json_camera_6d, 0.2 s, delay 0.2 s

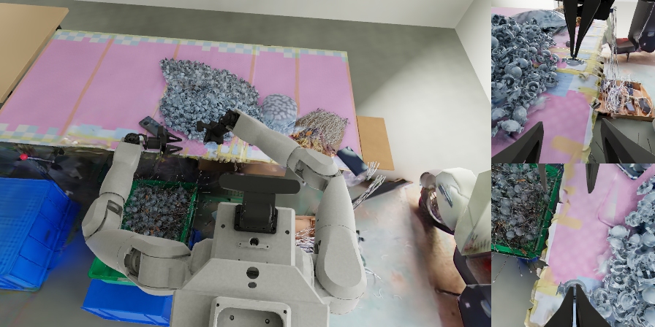R -184 -110 1401, -64 37 68, -6 -90 43, 2. L -310 -91 1403, 95 3 31, 14 84 -52, 51. Camera 1214, 2 -54 -84
{"right": {"position": [-0.184, -0.110, 1.401], "rotation": [-0.767, -0.230, -0.599, -0.064, -0.901, 0.428], "gripper": 0.002}, "left": {"position": [-0.310, -0.091, 1.403], "rotation": [0.273, -0.540, -0.796, 0.140, 0.841, -0.523], "gripper": 0.051}}

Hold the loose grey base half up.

{"right": {"position": [-0.121, -0.122, 1.376], "rotation": [-0.493, -0.199, -0.847, -0.080, -0.959, 0.272], "gripper": 0.000}, "left": {"position": [-0.204, -0.115, 1.405], "rotation": [0.082, -0.484, -0.871, -0.064, 0.870, -0.489], "gripper": 0.052}}
